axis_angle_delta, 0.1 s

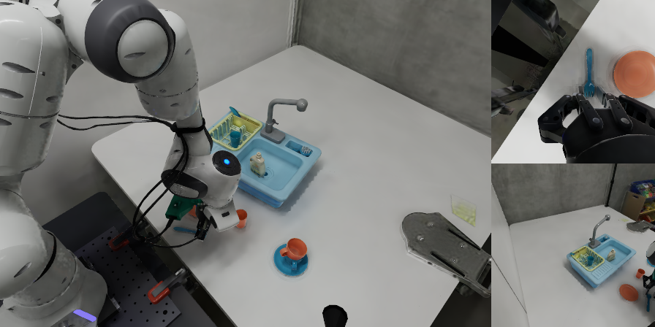R 352 14 23, -16 23 -96, 83 56 0, 35. Camera 98 -436 878, 47 48 -74, 72 -69 1

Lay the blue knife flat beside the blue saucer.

position: 0.6 0.5 1.9; rotation: 0.47 -0.36 -0.80 0.6; gripper: 3.4
